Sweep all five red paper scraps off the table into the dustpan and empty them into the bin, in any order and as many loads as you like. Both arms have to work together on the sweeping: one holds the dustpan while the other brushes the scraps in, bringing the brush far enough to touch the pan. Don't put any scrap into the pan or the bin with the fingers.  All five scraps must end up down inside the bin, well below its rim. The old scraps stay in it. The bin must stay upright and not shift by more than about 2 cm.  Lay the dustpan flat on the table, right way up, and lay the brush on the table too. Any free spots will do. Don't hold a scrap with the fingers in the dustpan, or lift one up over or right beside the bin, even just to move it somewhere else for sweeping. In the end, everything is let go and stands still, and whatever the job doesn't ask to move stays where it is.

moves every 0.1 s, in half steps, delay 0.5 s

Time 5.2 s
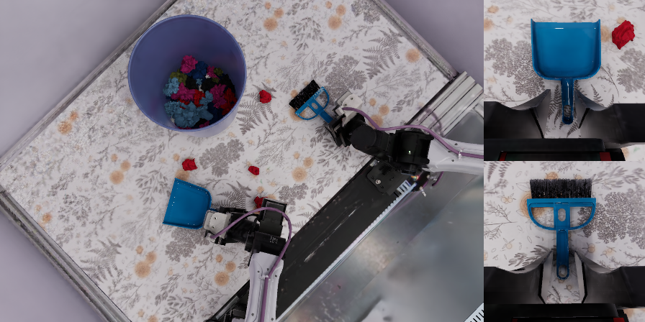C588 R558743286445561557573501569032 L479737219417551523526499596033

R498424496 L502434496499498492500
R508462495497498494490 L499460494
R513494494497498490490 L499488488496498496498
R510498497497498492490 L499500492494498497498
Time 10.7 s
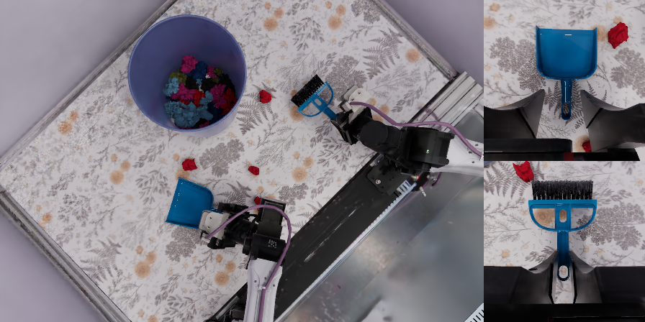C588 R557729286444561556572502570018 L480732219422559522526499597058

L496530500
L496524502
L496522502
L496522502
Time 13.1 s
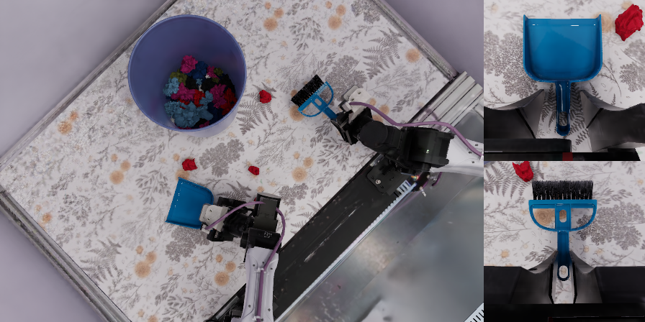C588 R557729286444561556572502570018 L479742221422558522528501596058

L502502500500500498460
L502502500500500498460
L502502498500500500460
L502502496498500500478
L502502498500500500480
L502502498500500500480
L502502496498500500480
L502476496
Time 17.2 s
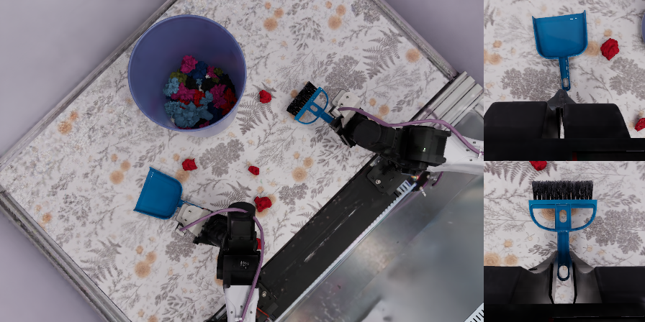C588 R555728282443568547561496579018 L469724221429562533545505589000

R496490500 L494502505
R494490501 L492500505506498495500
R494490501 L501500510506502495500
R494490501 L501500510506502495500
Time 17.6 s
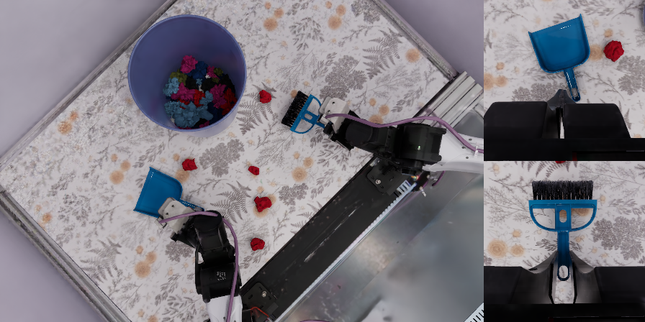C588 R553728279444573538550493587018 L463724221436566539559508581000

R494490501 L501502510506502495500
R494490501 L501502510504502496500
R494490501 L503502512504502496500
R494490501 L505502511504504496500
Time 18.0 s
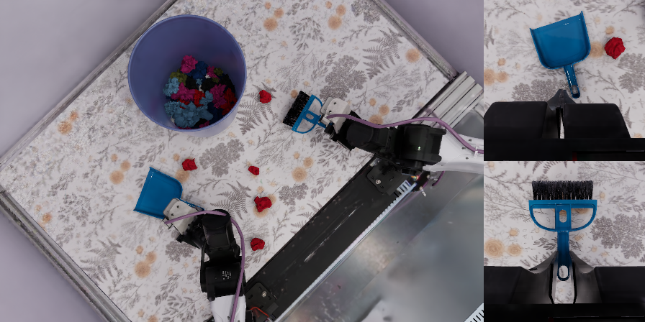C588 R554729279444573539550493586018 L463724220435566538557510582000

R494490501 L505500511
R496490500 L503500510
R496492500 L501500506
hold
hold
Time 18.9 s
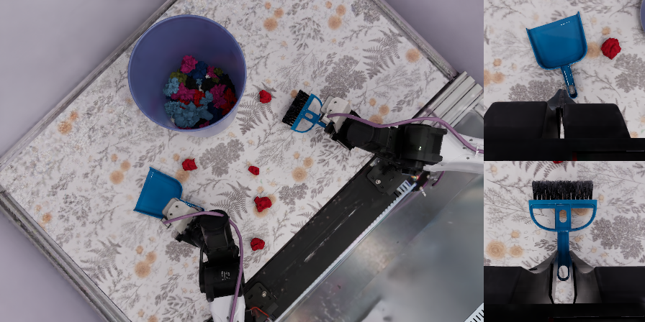C588 R553727279443572539551493586018 L464724221437566540558507581000

L483510514507478505540
L474510523513466507523
L469524530517458510520
L465534532521454512512
L474524523519464512500
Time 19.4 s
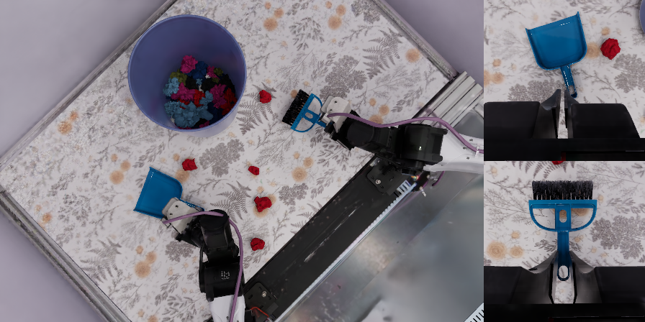C588 R553727279443572540551493586018 L464724221437567539558507581021

L480526516517472510500
L487520511517482510500
L491528507513486509500
L496536498507490507500
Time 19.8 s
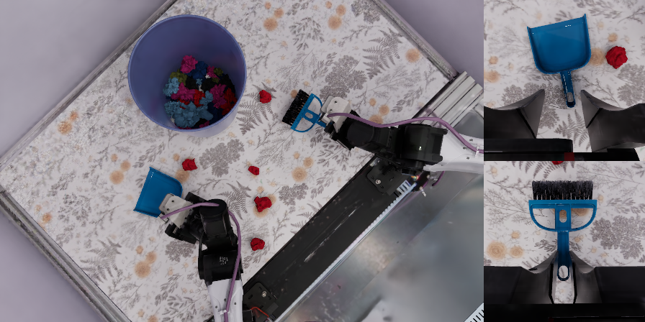C588 R553727279443572540551493586018 L461729224432566532548507588058

L499538490503490506500
L501526488500492504500
L501522488500494504500
L500522486498494504500
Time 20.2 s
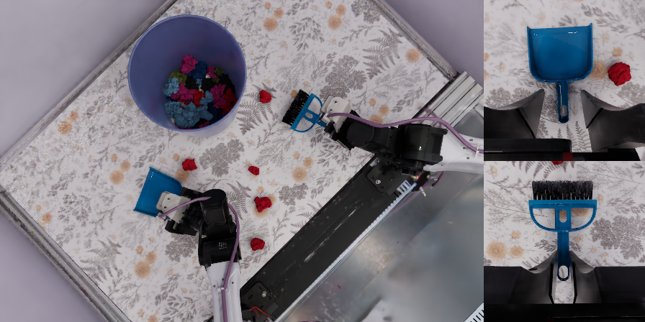C588 R553727279443572540551493586018 L458734227426562528537502593058

L500528484498494504500
L502532480496494504500
L502530478496494504500
L502524480496494504500
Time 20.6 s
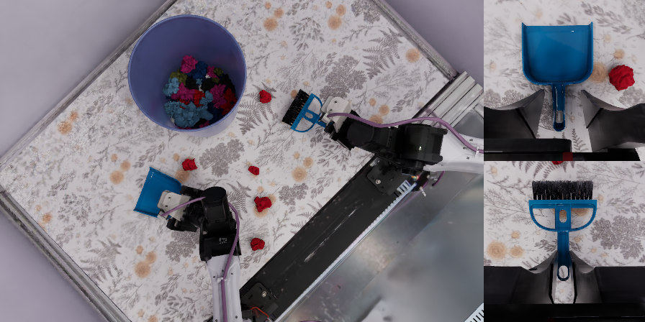C588 R553727279443572540551493586018 L457738228425560528535500593058

L502518482496494504500
L502514482496496504500
L502512480496496504500
L502512480496496504500
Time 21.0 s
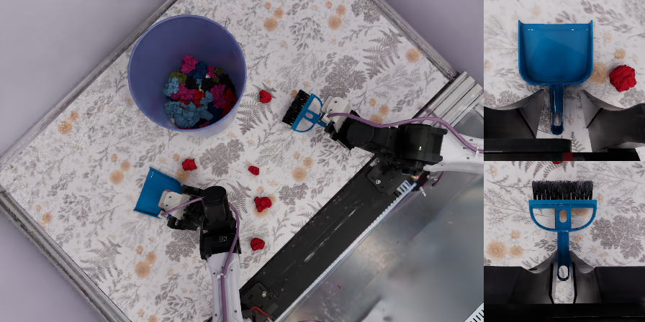C588 R553727279443572540551493586018 L457740229425560529535499594058

L504512477494496503500
L502510482496496502500
L501506488
L501504490
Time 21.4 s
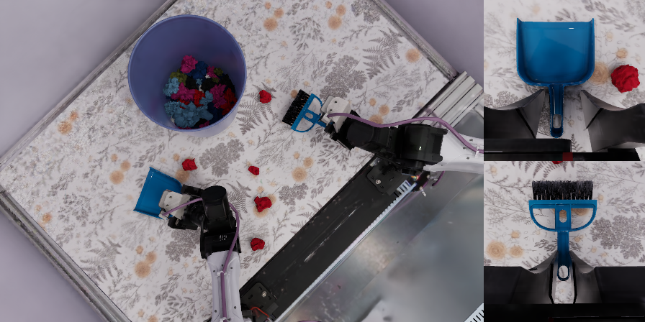C588 R553727279443572540551493586018 L457741229425560529535499594058

L501504494
L501504494
L502504496
L502504496
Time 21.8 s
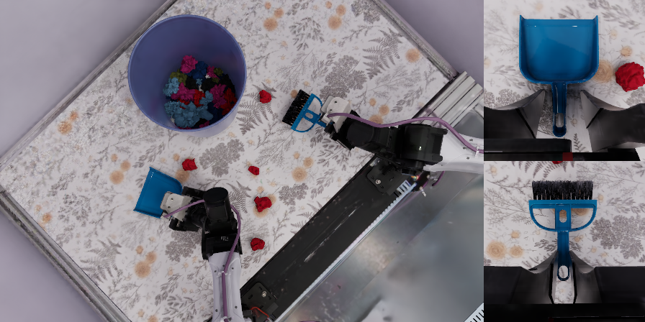C588 R553727279443572540551493586018 L457742227424559527534500594058

L502504496
L502504496
L502504498
L502504498
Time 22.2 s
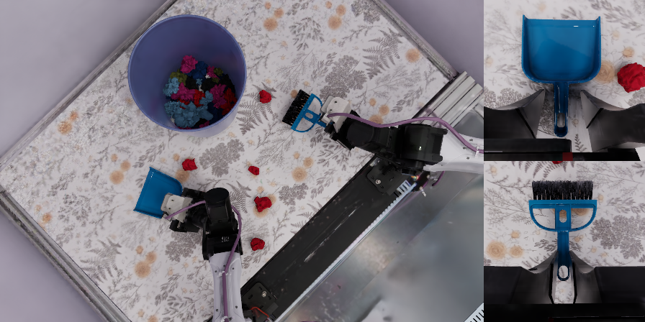C588 R553727279443572540551493586018 L457742227423558527533500594058

L502504498
L502504498
L504504498
L504504498498502498460
L502502498498502498460
L502504496498500498460
L504504498498502498478
L504502500498502498480
L502504498496502498480
L502502498498502498480
L504476498
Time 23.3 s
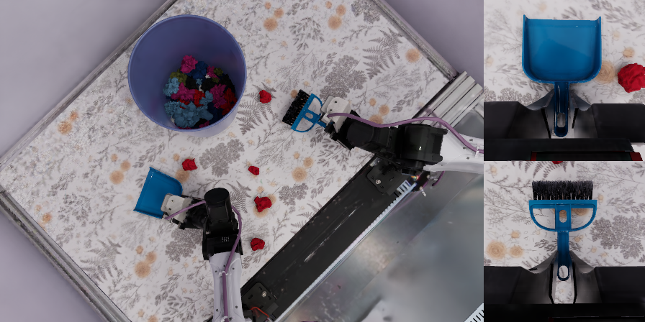C588 R553727279443572540551493586018 L457742227423558527533500595021

L504450500
L502424500
L499402508
L494410521508500503490
L493428527513500505490
L491450525511498507490
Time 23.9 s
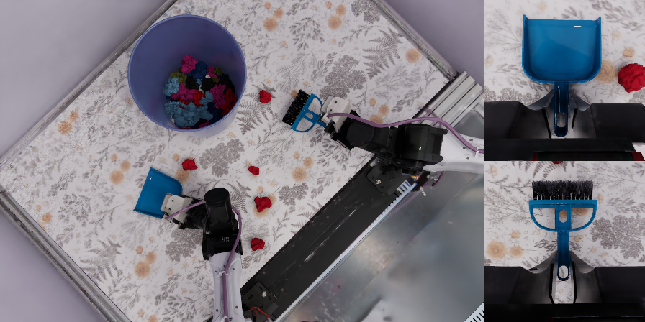C588 R553727279443572540551493586018 L457742226423559526533501595021

L491460525511498507490
L489456531515498506490
L488454536519498508490
L488458534519498508490
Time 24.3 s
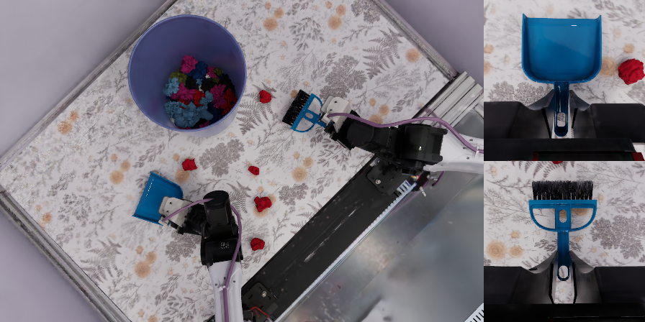C588 R553727279443572540551493586018 L459735223425562524534505594021

L490468523515498506490
L492476515511498505490
L491482511507498505490
L495488507504498504490
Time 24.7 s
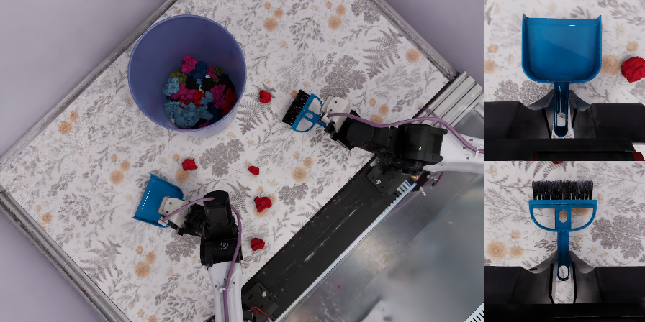C588 R553727279443572540551493586018 L459734223426563523534506594021

L496496500
hold
hold
hold
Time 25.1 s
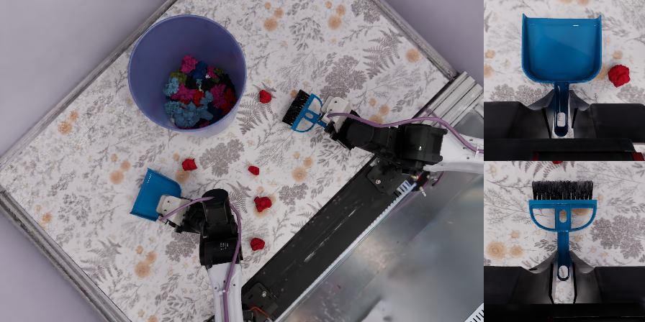C588 R553727279443572540551493586018 L458731226425561526534502594021

hold
hold
hold
hold
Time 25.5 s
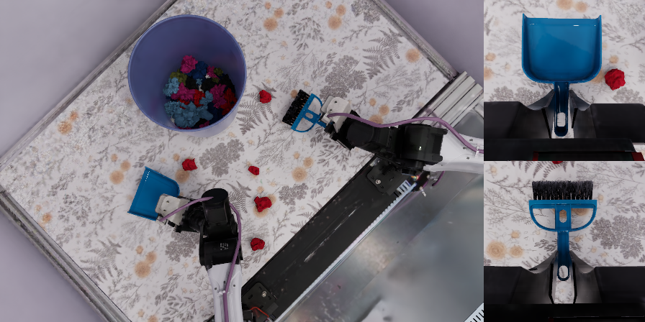C588 R553727279443572540551493586018 L457730227424559526533501594021

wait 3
R500500498500496498490 L498500500498506500490
R498498498500494498490 L496500502498510498490
R493494495499486494490 L489496507496524496490
R491490491497478492490 L483496510493536493490
R489488487497470488490 L477500513491546491490
R488488483494466487490 L480504516489556491490
R490490483494464487490 L482510520489562491490
R490492483494462487490 L485512524491566491490
R492494483494462487490 L485510526493568491490
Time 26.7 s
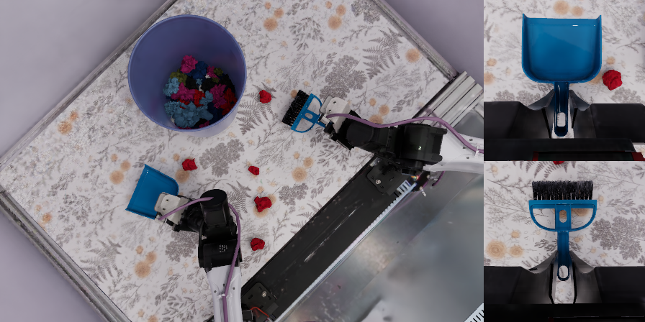C588 R553727279443573538549492587018 L456728228424558530538502593021

R490494481494462485490 L487508528495570490490
R490492481494462487490 L487506530497572490490
R490492481494462487490 L488502534499572492490
R492492483494462487490 L484498542501572494490
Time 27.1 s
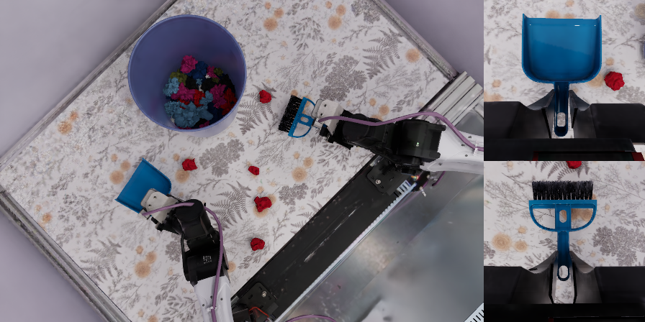C588 R550724278442576530536491593018 L450726228433562541554504584021

R492492483493462487490 L483496546503572494490
R490494483493462487490 L485502546503574492490
R492494483493462487490 L488508540503574492490
R492496483493462487490 L492512537503574490490
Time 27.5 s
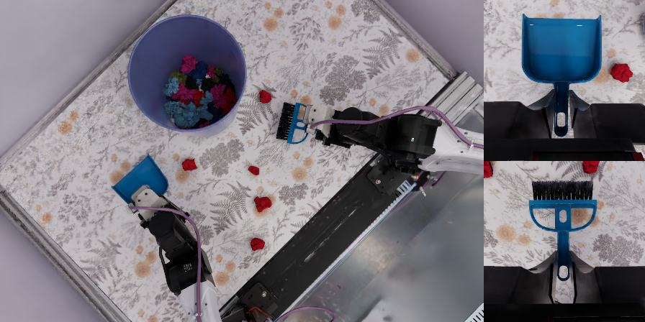C588 R548722276443580520520490598018 L445727228447567552574506567021

R492494483491462487490 L496516535503574490490
R492494483491462487490 L500516532505572487490
R494494481491462489490 L501516530505572487490
R496496480491464489490 L507518527507568487490
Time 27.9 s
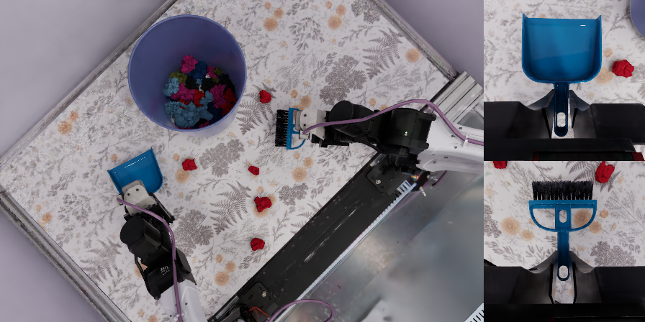C588 R545720275446584510503490599018 L438725231462567564589506546021

R498498480491466489490 L511518527506564485490
R500500482491472491490 L518520520506554485490
R500500484489476491490 L522518518508548483490
R502500484489478493490 L524518514508542483490
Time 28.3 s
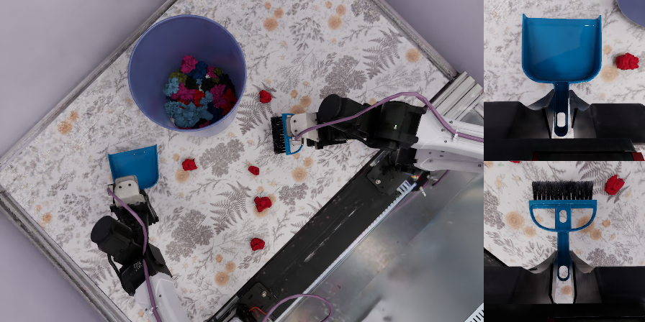C588 R542719274450587501487492599018 L432726234481568571598507520021

R502498484489478493490 L520516516508542481490
R502500486489482493490 L520516514508534481490
R504500485489484493490 L521516512508532481490
R504502485489486493490 L527516507508528481490
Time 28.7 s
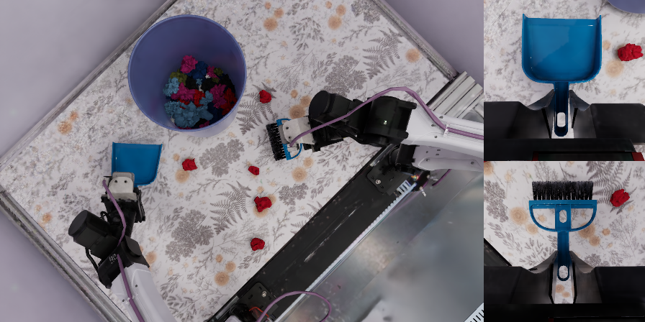C588 R540718273455589493473493596018 L429727237498568573600507496021

R507502487491490495490 L527514507508522479490
R509502487492492497490 L527510507508518479490
R509502487492494497490 L527510505508512479490
R509502487490496499490 L527508505508510479490
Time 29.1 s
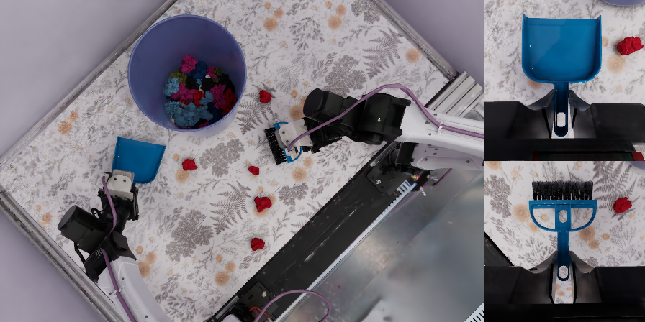C588 R539717272458590489465495593018 L427728239508568573598508482021

R509502487490496499490 L525508505508508479490
R507502489492498499490 L525508505508508479490
R505502493494498499490 L523508504508508481490
R504502496 L521502506508506485490
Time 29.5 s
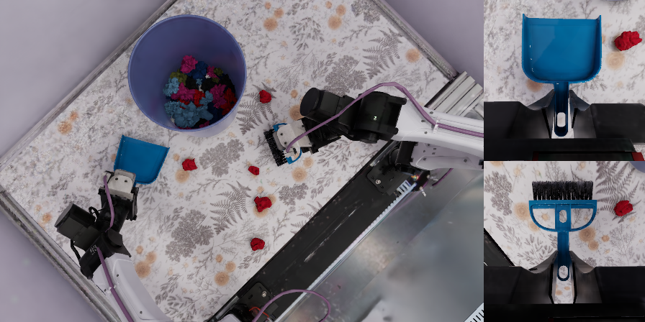C588 R539717272460591487461496592018 L427728239513568572597508475021

L517494506507506491490
L513490509508504495490
L507494505
L502496504
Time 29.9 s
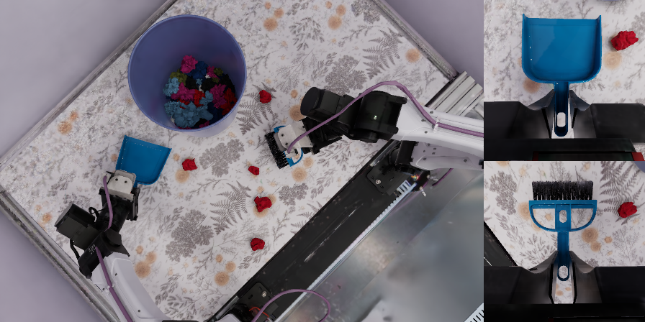C588 R539717271460590484460499591018 L428730239517567572596504474021

hold
hold
hold
hold
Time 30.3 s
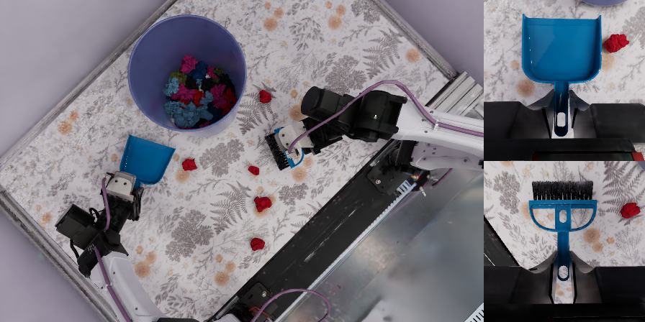C588 R540717270460590482459500591018 L430730240522564573596500472021

L498506500
L498512500
L502528498
L508544495
L525550487
L540548482
L562536477498496500490
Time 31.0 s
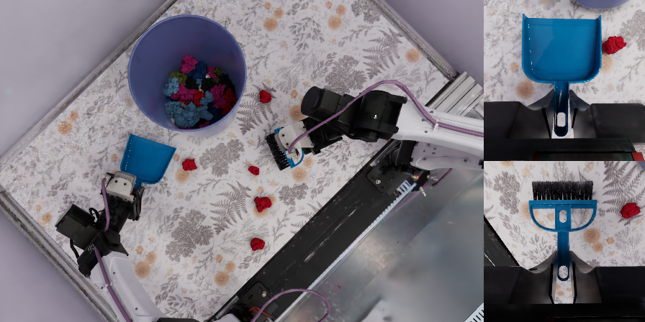C588 R540717270460590482459500591018 L430729240522563574596500471021

L576516474
L582494475503494506490
L576480480505492510490
L553484484503490510490
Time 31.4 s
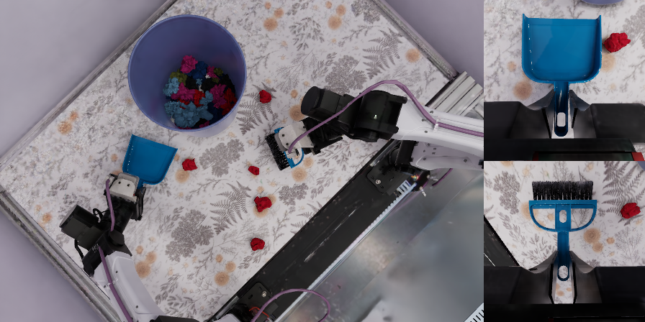C588 R540717270460590482459500591018 L431734239522563574596500471021

L554496480499488508490
L558502478499488506490
L554504478497488506490
L560502477499488506490
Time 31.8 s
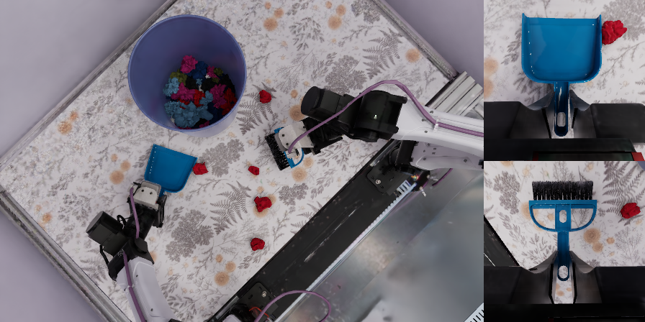C588 R540717270460590482459500591018 L445739234525563573596497471021

L558498480499488506490
L550502478499488506490
L556502478498488504490
L556504478499486506490
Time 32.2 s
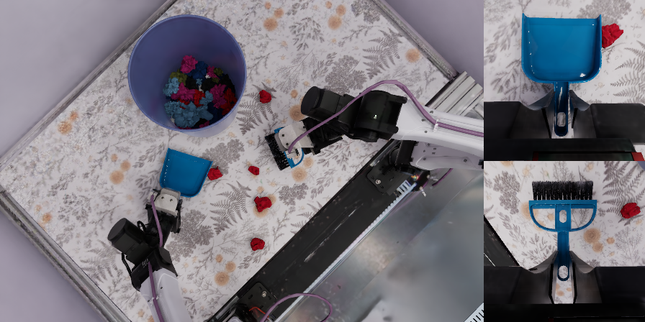C588 R540717270460590482459500591018 L456738230523563574596498472021

L542506481498486504490
L531504487498486504490
L511502493501486506490
L495500494499486506490
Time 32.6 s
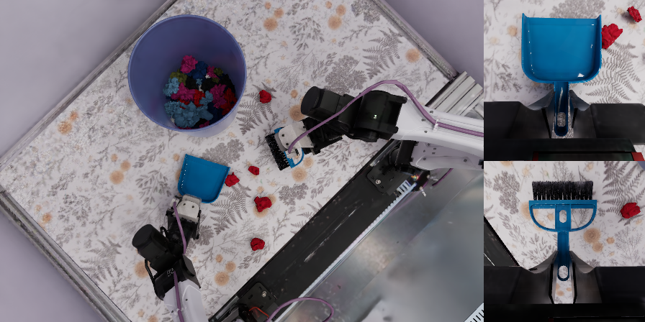C588 R540717270460590482459500591018 L467738227523563574596498472021

L486494498499490506490
L468470503499490506490
L462450506499490506490
L462416506499492506490
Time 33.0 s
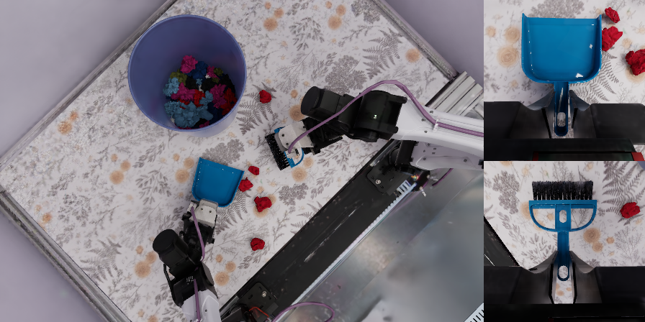C588 R540717270461590482459500591018 L476738225521563575597498474021

L470396503501494506490
L485424496498496504490
L495462489494498503490
L502500482492498499490
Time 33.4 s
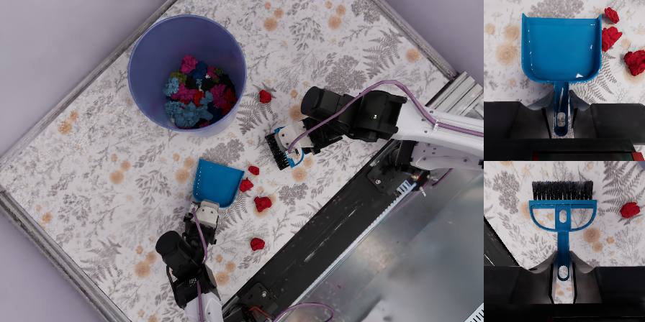C588 R540717270461590482459500591018 L476737224521563575597498475021

L500510484492498499490
L495502492
L493500495
L494500497
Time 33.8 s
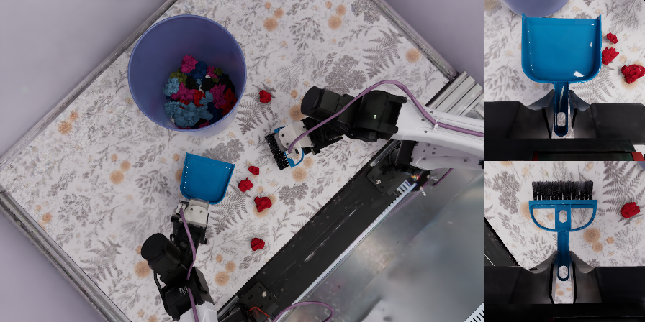C588 R540717270461590482459500591018 L471723227517561578597502477021

L494498499
L494496501
L494496501
L494496501
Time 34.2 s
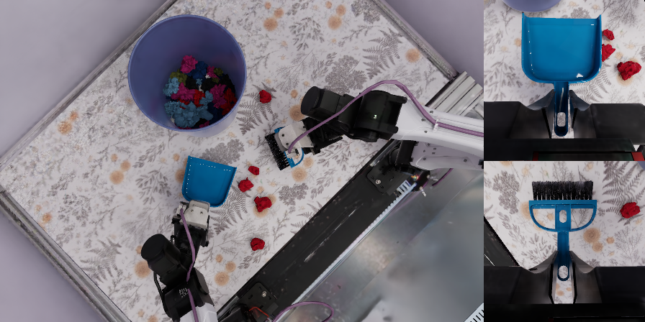C588 R540717270461590482459500591018 L472723225518563575597499477021

L494496501
L496496500
L496498500
hold
hold
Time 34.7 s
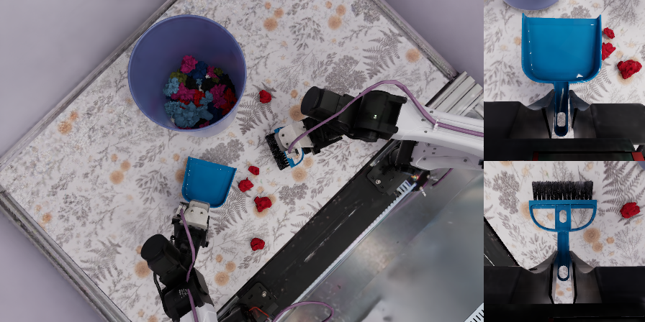C588 R540717270460590482459500591018 L472724225518564575597499477021

hold
hold
R493496489500496498490 L497500490500498500490
R485494475502492498490 L494500479500494500490
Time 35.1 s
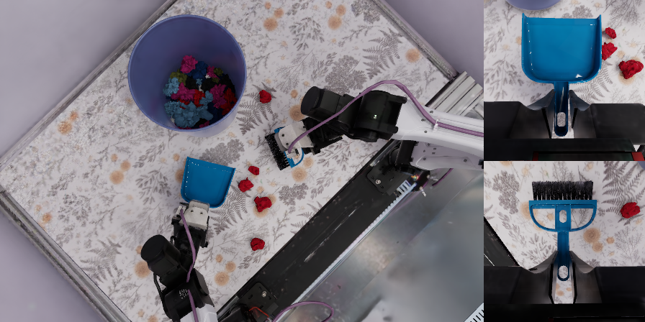C588 R540717270461590482459500591018 L471723225517564575598500478021

R468490451504484496490 L489500459502488498490
R454478431506478495490 L489506441502484498490
R445468423504476498490 L496518430499484494490
R447466423504478496490 L504530423497486490490
R453470423505480493490 L510534426499488488490
R457474418505478491490 L512534426501488488490
R471478439505486493490 L520532447499494488490
R475478440505486493490 L523528451501496488490
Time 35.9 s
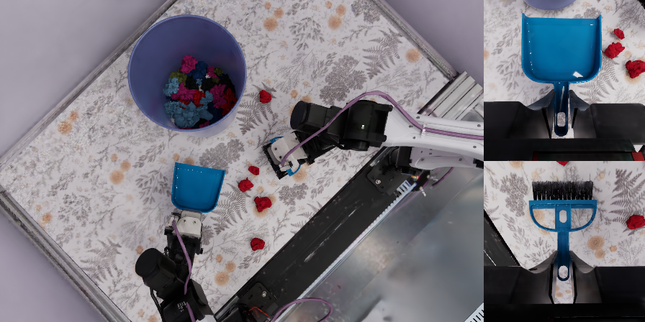C588 R536718264466592480451500587018 L467720220508561579599505486021

R475478436505486493490 L523530453500494486490
R463476420505480493490 L520534440502490486490
R473480435504484496490 L523532455500494486490
R477482436504484496490 L528530459502496486490
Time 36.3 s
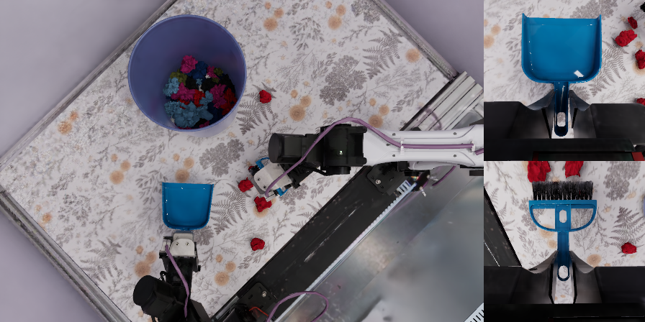C588 R526716251471593477438500578018 L463721208496560580600506500021

R479482436506484495490 L530532459502496486490
R467478419506480495490 L526536447504490485490
R476482432506482495490 L528532461504494485490
R483486433505484493490 L531534468504494485490
